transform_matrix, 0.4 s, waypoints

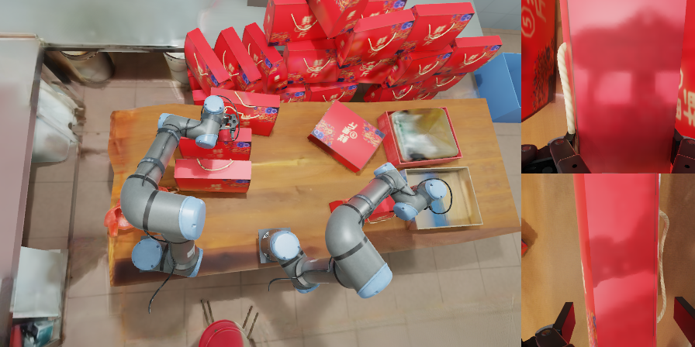R 165 -805 292, 0 0 -100, -99 -13 0, 88. L 533 1 243, 0 0 -100, -100 7 0, 71. Camera 13 -13 1515, 24 -15 -96, -6 -99 13
right matrix: 0.127 -0.992 0.001 0.165 -0.992 -0.127 0.002 -0.805 -0.002 -0.001 -1.000 0.292; gripper: 0.088
left matrix: -0.074 -0.997 0.004 0.533 -0.997 0.074 -0.001 0.001 0.001 -0.004 -1.000 0.243; gripper: 0.071

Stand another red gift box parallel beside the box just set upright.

right matrix: 0.127 -0.992 0.001 0.165 -0.992 -0.127 0.002 -0.805 -0.002 -0.001 -1.000 0.293
left matrix: -0.075 -0.997 0.003 0.533 -0.997 0.075 0.000 0.002 0.000 -0.003 -1.000 0.238; gripper: 0.031
